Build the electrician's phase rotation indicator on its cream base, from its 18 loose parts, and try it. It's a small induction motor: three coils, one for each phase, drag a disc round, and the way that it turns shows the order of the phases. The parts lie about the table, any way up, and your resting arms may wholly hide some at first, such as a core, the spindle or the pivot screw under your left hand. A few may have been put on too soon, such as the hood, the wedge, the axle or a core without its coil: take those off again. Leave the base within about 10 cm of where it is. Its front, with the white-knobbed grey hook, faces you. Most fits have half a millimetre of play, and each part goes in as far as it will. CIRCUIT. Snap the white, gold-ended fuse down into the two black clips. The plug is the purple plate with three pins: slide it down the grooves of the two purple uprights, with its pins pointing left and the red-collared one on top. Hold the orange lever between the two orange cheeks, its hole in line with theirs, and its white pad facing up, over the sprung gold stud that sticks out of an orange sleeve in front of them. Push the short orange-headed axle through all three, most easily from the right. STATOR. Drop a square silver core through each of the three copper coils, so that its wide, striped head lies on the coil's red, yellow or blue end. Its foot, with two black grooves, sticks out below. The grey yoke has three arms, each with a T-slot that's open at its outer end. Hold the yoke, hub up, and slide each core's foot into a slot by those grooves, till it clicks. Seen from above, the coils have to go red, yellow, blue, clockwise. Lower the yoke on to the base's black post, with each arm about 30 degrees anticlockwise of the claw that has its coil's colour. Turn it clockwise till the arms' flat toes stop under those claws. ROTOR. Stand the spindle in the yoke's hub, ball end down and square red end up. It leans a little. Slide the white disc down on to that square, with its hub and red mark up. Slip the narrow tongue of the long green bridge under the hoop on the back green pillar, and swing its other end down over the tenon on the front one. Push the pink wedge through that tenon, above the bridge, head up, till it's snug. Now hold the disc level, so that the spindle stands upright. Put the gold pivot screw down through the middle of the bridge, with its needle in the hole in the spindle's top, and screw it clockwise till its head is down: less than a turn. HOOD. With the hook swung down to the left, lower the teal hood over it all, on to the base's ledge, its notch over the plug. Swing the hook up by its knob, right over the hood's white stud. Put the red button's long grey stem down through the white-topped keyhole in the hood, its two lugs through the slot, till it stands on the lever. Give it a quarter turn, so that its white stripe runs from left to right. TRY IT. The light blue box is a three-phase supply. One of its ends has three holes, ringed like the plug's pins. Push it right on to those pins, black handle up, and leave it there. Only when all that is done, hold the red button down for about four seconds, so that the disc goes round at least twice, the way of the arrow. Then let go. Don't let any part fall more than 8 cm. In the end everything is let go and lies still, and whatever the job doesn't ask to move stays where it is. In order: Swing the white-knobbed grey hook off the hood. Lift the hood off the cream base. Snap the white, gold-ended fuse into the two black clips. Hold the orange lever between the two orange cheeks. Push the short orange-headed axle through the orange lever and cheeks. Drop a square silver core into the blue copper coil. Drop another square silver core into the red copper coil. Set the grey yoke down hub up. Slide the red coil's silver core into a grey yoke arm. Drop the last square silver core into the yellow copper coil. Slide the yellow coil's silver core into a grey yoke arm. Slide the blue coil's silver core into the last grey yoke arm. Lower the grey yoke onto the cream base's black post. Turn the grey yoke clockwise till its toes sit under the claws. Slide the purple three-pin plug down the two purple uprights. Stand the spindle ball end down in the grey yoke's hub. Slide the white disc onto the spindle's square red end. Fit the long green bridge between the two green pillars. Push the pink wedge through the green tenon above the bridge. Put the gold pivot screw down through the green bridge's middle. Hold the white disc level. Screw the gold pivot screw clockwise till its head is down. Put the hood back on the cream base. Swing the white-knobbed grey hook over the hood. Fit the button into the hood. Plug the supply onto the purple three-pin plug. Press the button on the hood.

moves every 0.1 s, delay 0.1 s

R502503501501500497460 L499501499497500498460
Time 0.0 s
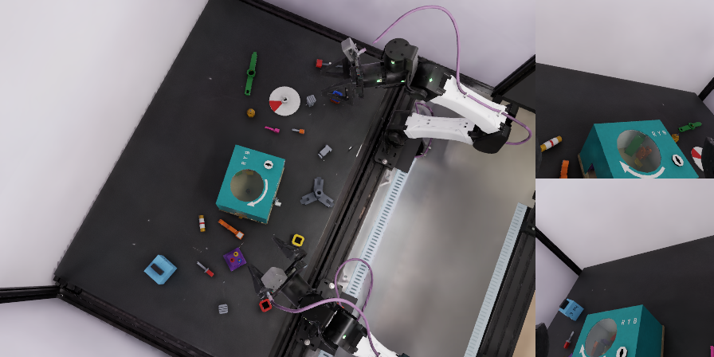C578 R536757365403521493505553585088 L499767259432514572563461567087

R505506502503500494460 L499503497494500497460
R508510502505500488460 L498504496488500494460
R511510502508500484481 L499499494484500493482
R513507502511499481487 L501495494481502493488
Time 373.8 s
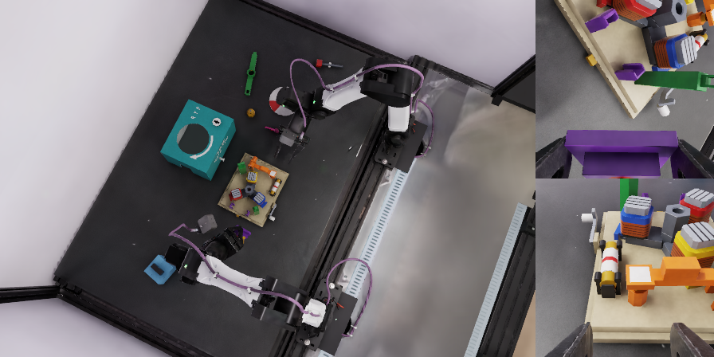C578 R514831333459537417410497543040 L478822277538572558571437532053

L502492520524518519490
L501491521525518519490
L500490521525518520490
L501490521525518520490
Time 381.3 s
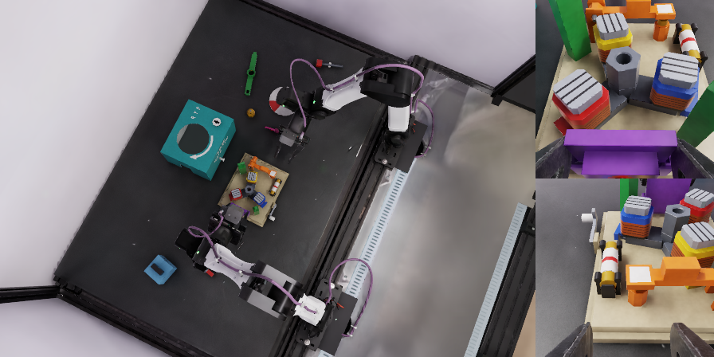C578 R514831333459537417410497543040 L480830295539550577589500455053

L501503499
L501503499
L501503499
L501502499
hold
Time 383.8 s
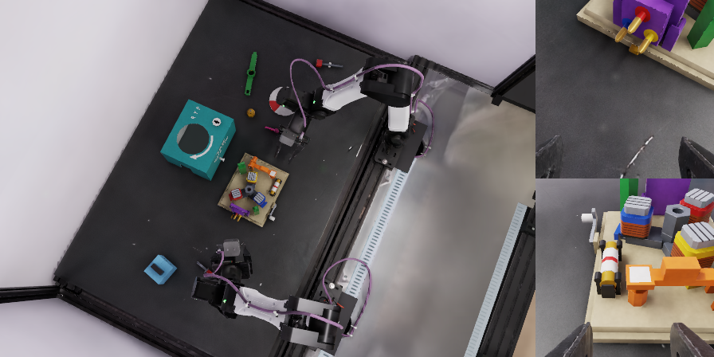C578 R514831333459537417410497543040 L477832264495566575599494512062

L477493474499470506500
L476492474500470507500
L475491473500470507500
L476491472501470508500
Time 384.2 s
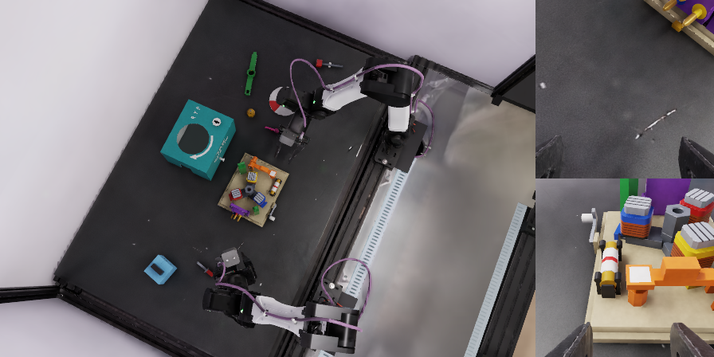C578 R514831333459537417410497543040 L476834257477568569593496535062

L475491470502470508500
L476491468503470508500
L475490469503472509500
L475489471503475509500
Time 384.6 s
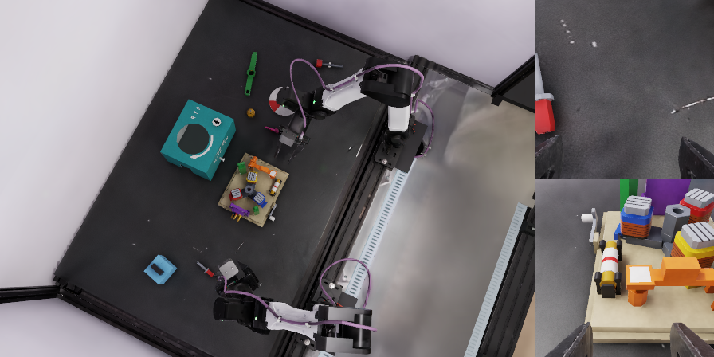C578 R514831333459537417410497543040 L473836248457568559579496562062

L477487478503481509500
L478487481502485509500
L480488484502488509500
L482488487501491509500
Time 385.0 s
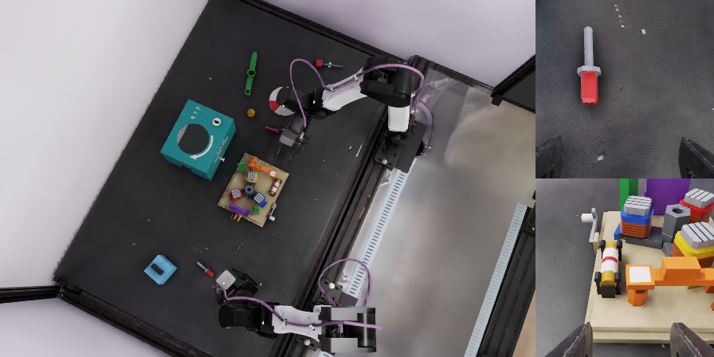C578 R514831333459537417410497543040 L471837242447566553569497573062

L482490492501494508500
L482491497501496507500
L482494500500497507500
L482496501500497506500
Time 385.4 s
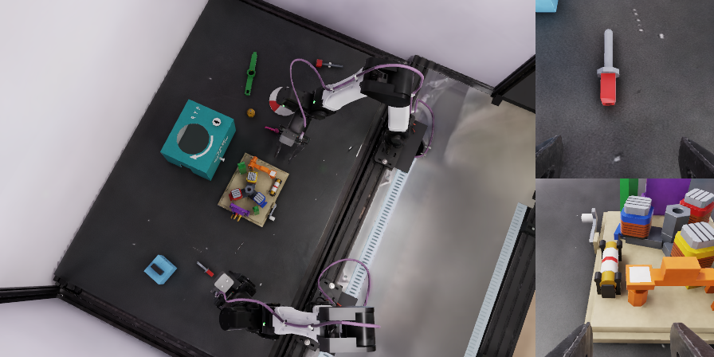C578 R514831333459537417410497543040 L469837241444565552566497575062

L483495502500498506500
L485492502500498506500
L486490501500498506500
L487488500500498507500
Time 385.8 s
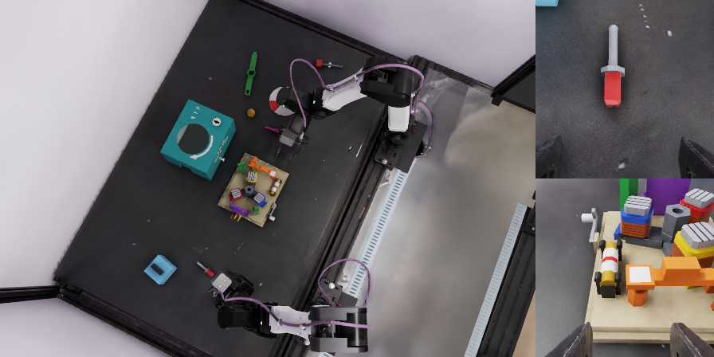C578 R514831333459537417410497543040 L468839241444565551565497576062

L487489500500498506500
L488489500500499506500
L489490500500499506500
L490490500500499505500
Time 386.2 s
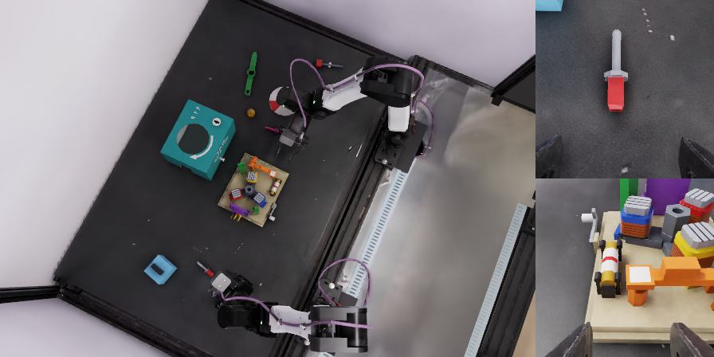C578 R514831333459537417410497543040 L467838241442564550565499576062

L491492500500499504500
L494494500
L495494500
L496496500
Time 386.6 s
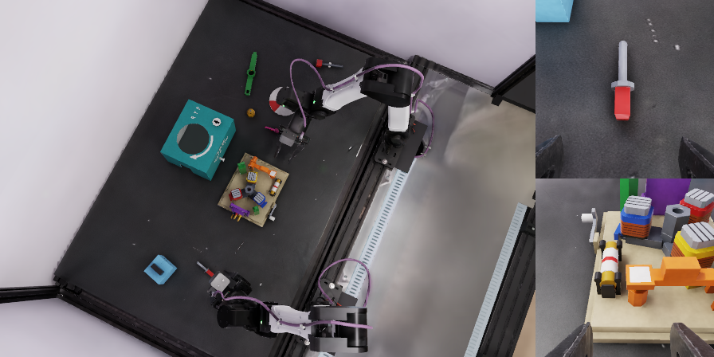C578 R514831333459537417410497543040 L466837241440563550564500577062

L497496500
L497496500
L498498500
hold
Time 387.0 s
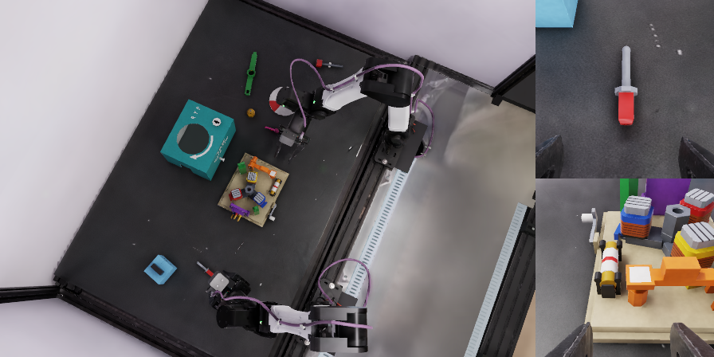C578 R514831333459537417410497543040 L465836241439562550564501577062

hold
hold
hold
L498505504501500500463
L494510508501500500463
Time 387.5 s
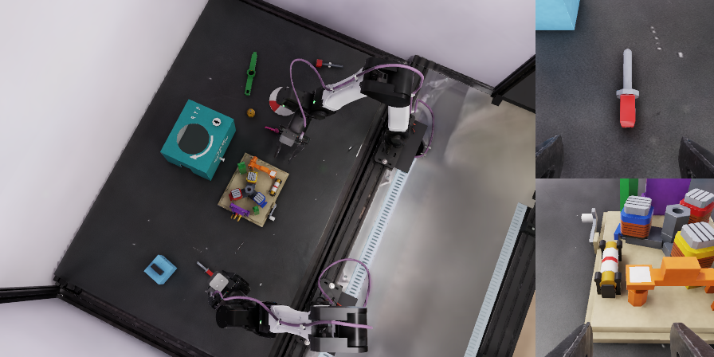C578 R514831333459537417410497543040 L464836241439562550564501577048

L494510508501500500477
L493511507
L491507506
L490507506
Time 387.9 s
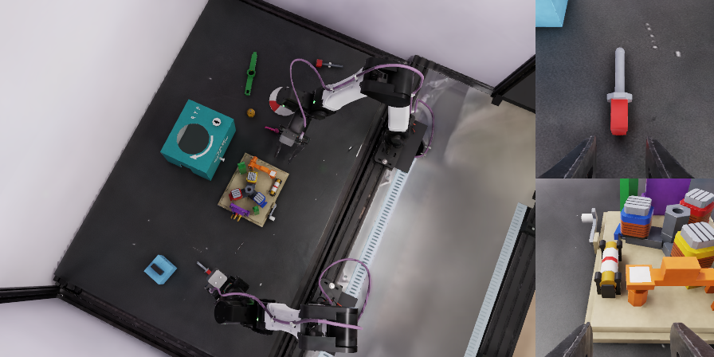C578 R514831333459537417410497543040 L463839244440562551565500576026

L491506505
L491504504
L491503504
L491505504
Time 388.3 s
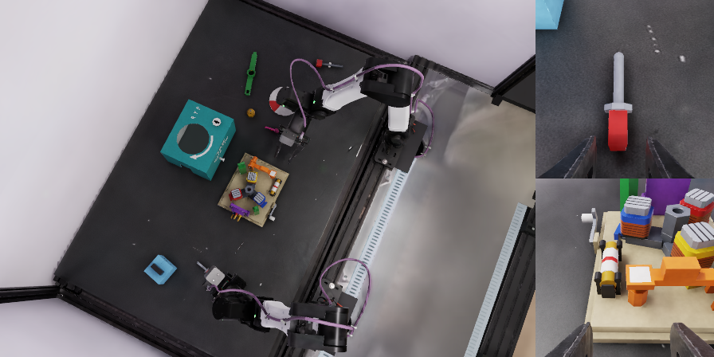C578 R514831333459537417410497543040 L461841246440562551565500576026

L492506504
L494505503
L496503502
L497502501
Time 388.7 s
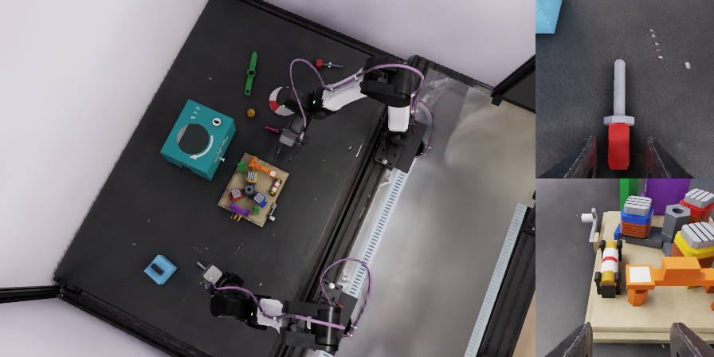C578 R514831333459537417410497543040 L460842247440562551565500576026

L498502500
L499502500
L499502500
L499502500
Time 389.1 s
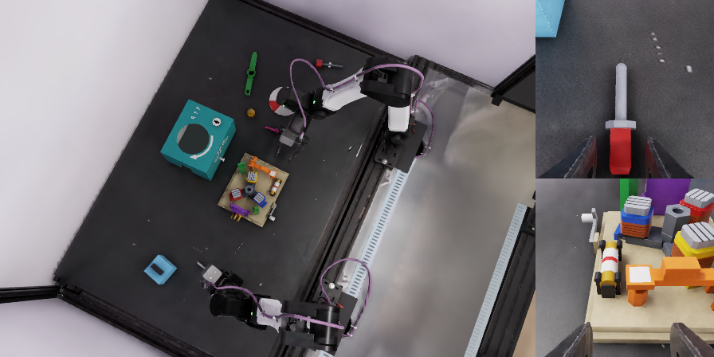C578 R514831333459537417410497543040 L459842247439561551564501577026

L499502500
hold
hold
hold
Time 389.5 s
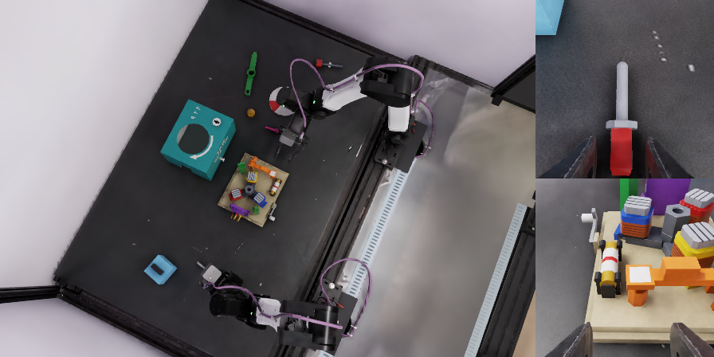C578 R514831333459537417410497543040 L459843247439561550564500577026

L500500500500500500475
L500500500500500500475
L501500500500500500488
L501500500500500500491
